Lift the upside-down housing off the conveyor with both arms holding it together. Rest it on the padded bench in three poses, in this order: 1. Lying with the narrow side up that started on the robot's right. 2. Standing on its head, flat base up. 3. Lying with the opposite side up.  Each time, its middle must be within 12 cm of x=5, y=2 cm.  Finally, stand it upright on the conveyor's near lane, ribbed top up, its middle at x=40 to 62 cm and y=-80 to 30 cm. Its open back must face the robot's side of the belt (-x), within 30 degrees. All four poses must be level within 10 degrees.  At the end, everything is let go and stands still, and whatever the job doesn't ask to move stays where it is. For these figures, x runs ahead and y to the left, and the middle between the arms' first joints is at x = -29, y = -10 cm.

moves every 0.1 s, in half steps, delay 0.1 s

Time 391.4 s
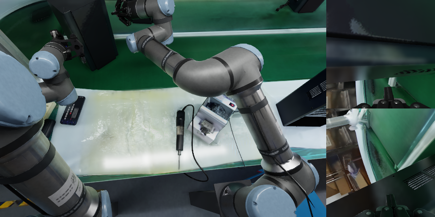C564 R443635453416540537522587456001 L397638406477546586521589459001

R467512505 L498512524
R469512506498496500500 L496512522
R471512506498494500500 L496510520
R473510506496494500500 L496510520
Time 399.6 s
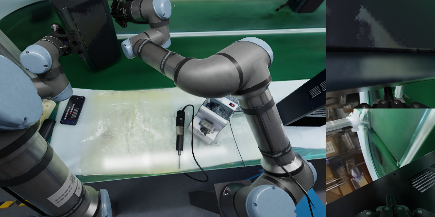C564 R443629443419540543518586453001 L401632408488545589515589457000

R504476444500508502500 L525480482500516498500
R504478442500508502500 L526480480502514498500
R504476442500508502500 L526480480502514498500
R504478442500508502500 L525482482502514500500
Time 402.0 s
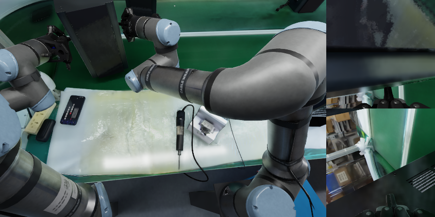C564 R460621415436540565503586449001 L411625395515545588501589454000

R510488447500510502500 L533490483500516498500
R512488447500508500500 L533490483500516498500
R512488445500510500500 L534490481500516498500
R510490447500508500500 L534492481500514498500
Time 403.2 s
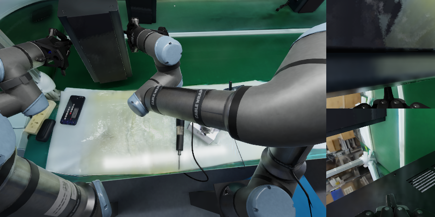C564 R469619401447540575494586449001 L417623388529545584494589455000

R512494449500510502500 L536496481500516498500
R512494449500510502500 L536496479500516498500
R512496447500510502500 L536498479500516498500
R512496449500510500500 L536498479500514498500
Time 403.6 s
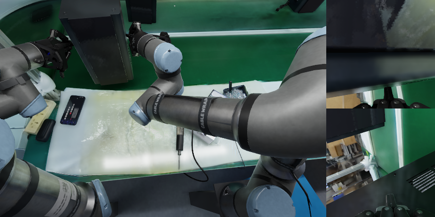C564 R472619396451540577491586450001 L419623386533545583491589455000

R512496449500510500500 L536498479500514498500
R512498449500510500500 L536498479500514498500
R512498449500510500500 L538500479502516498500
R512500451500508500500 L536500481502516498500
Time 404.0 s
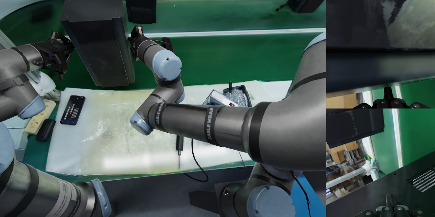C564 R474619391456540580489586450001 L421623384537545581489589455000

R512500449500508502500 L536500479502516498500
R512502449500510502500 L538500479500516498500
R514502449500510502500 L538500479500516498500
R512500451500510502500 L538500479500516498500
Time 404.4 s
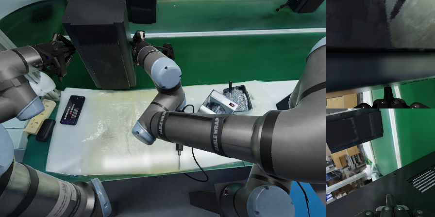C564 R477620386460540582486586451001 L423624382542545579487589456000

R514502451500510500500 L538502479500516498500
R514502449500510500500 L538502479500516498500
R514504449500510500500 L538504479500516498500
R512504451500510500500 L538504479500514498500
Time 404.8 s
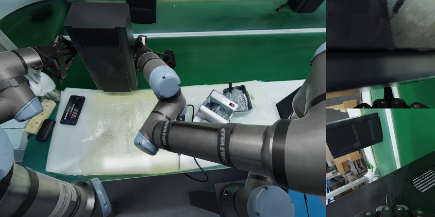C564 R479620381464540584484586452001 L426624380546545577485589457000

R514504451500510500500 L538504479500514498500
R514504451500510500500 L538504477500514498500
R514506449500510500500 L538504477500516498500
R514506451500510502500 L538504477500514498500
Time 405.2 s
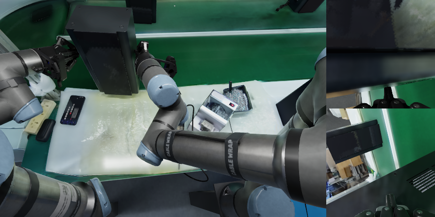C564 R482621376469540586481586453001 L428625378550545574482589458000

R514506451500512502500 L538504477500514498500
R514506451500512502500 L538504477500514498500
R514506451500512500500 L538504477500516498500
R514506453500510500500 L538504479500516498500
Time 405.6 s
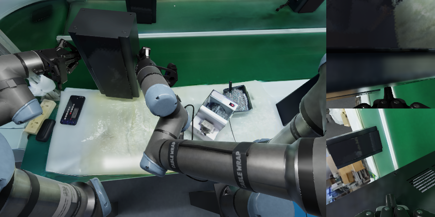C564 R484622370474540588478586454001 L431626375554545571480589458000

R514506453500510500500 L538504477500516498500
R514506453500510500500 L538504477500516498500
R514506451500512500500 L538506477500514498500
R514506453498512500500 L538506477500514498500
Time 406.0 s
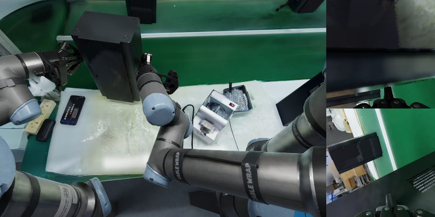C564 R487623365478540589476586455001 L434627373558545568478589460000

R516506453500512500500 L538506477500514498500
R516506453500512500500 L540506477500516498500
R516504451500512502500 L540504475500516498500
R516504453500512502500 L538504477500516498500
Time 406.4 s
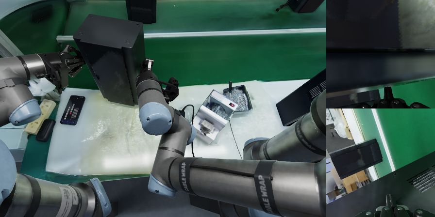C564 R489624360484540590473586457001 L437628371562545564476589461000

R516504453500512502500 L540504477500516498500
R516504453500512500500 L540504475500516498500
R518504453500512500500 L540504475500516498500
R516504453500512500500 L538502477500514498500
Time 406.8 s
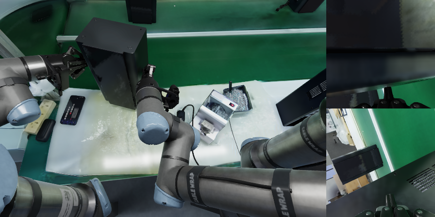C564 R491625355489540591471586458001 L440629369565545561473589462000

R518502453500512500500 L540502477500514498500
R518502453500512500500 L540502477500514498500
R518500453500514500500 L540502475500516498500
R518500455502512500500 L540502475500514498500
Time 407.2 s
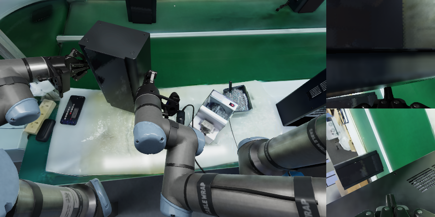C564 R493626350494540591469586460001 L443630366568545557471589464000

R518498455502512500500 L540500475500516498500
R517498457502512500500 L538500477500514498500
R515498459502512502500 L538498477500514498500
R515496461502512502500 L536498479500514498500
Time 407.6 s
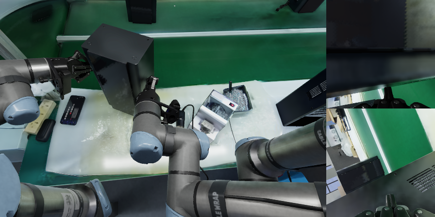C564 R496626345499540591467586462001 L446630364572545553470589465000

R511494465502510502500 L532498480500512498500
R508492469502510502500 L530498480500510498500
R506492470500508502500 L527498482500510498500
R504492476500506502500 L525498484500508500500
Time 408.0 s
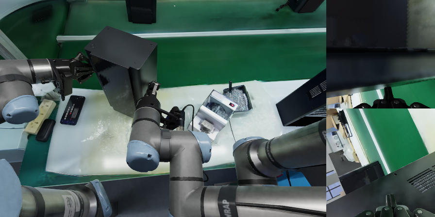C564 R498626341503540592465586463001 L449630362574545550468589467000

R501498482 L521504488500506500500
R499502488 L517508491
R496504494 L515510493
R496506496 L512512495
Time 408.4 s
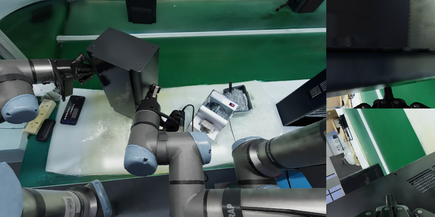C564 R498627339505541591464586464001 L450630361575545549467589468000

R496506498 L510514495
R498508498 L508512495
R500506498502500500500 L504510496
R502506498 L502506498
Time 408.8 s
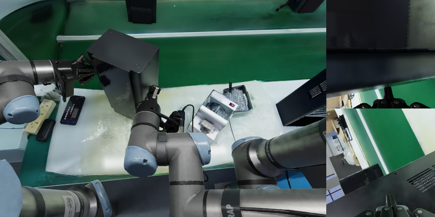C564 R498628338505541591463586464001 L450632361575545548467589468000

R504504498500500498500 L500504498
R506504498 L498502500
R506502498
R506502498 L496502502
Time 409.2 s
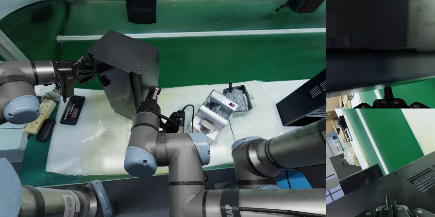C564 R498629338505541591463586464001 L450632361575545548467589468001

R508502497 L494502502
R508504497 L492502501
R510504495 L492502501
R510504495 L492502501
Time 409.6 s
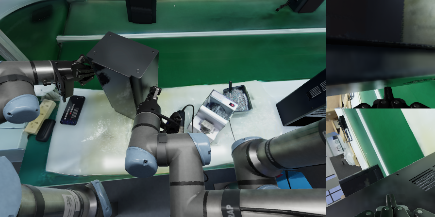C564 R499629338505541591464586464001 L449632361575545548467589468001

R508502497 L494502502
R508502497 L494502502
R508502497 L494502502
R508500497 L494502502
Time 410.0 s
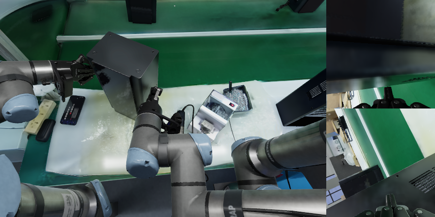C564 R500629338505541591464586464001 L449633362575545548467589468001

R510500495 L494500502
R510500495 L494500502
R508500497 L496500502
R506502496
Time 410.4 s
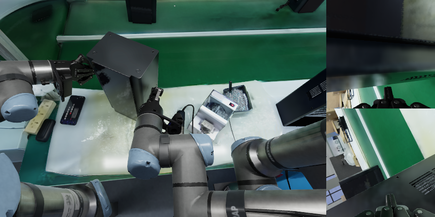C564 R500629337505541591464586464001 L448633362575545548467589468001

R504502498
R504502498
hold
R504502500498498498500 L496502496
R506502500 L492504493498502498500
R508502503496492498500 L487504487498504496500
